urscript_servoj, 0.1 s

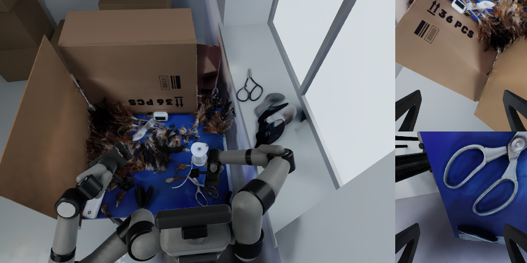R joints -62 37 -91 -104 48 59 -27, 262 -93 110, -32 10 -94, 90 -28 -33, 89. L joints 46 69 127 -141 27 -38 -85, 280 255 529, 79 -2 -61, -31 85 -43, 89. Camera -136 -5 1282, 53 -4 -85, -9 -100 -1
servoj([-1.0886, 0.6476, -1.5957, -1.8125, 0.8400, 1.0377, -0.4698]) # right
rq_move(2) # right
servoj([0.8056, 1.2062, 2.2142, -2.4652, 0.4725, -0.6685, -1.4851]) # left
rq_move(4) # left

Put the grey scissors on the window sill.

servoj([-1.1109, 0.4869, -1.6442, -1.6567, 1.0522, 1.0674, -0.3368]) # right
